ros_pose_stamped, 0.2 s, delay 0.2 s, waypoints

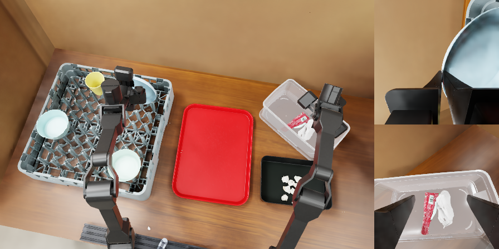R 579 -381 157, 50 -33 -80, -64 -77 -8, 86. L 561 353 213, 93 2 -37, -37 1 -93, 1. Camera 22 31 1158, 38 7 -92, 19 -98 0
right_pose: {position: {x: 0.5788, y: -0.3815, z: 0.1571}, orientation: {x: 0.889, y: -0.333, z: 0.305, w: 0.070}}
right_gripper: {position: 0.0855}
left_pose: {position: {x: 0.5607, y: 0.3532, z: 0.2126}, orientation: {x: -0.586, y: 0.585, z: -0.387, w: 0.406}}
left_gripper: {position: 0.0011}

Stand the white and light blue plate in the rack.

right_pose: {position: {x: 0.5779, y: -0.3819, z: 0.1569}, orientation: {x: 0.888, y: -0.336, z: 0.305, w: 0.071}}
right_gripper: {position: 0.0857}
left_pose: {position: {x: 0.5609, y: 0.3532, z: 0.2042}, orientation: {x: -0.585, y: 0.585, z: -0.388, w: 0.407}}
left_gripper: {position: 0.0000}
